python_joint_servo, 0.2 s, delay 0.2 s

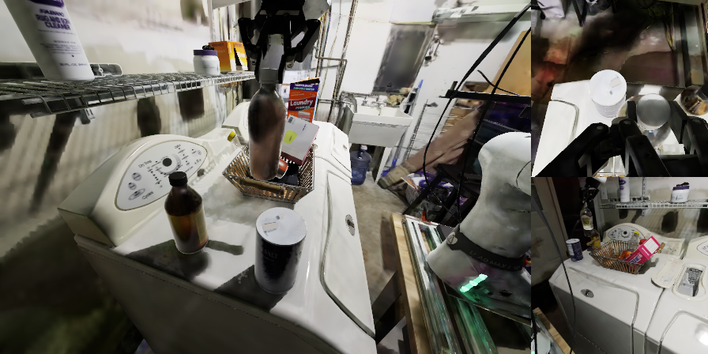R joints 18 0 -12 -96 40 89 80, 520 220 347, -15 63 -76, 97 23 0, 30. Camera 380 529 356, 35 -78 -52, -90 -43 5
arm.servo_j([0.307, -0.003, -0.214, -1.677, 0.692, 1.562, 1.403])
arm.gripper.move(0.030)

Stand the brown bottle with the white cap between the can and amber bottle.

arm.servo_j([0.394, 0.127, -0.128, -1.613, 0.696, 1.714, 1.502])
arm.gripper.move(0.000)
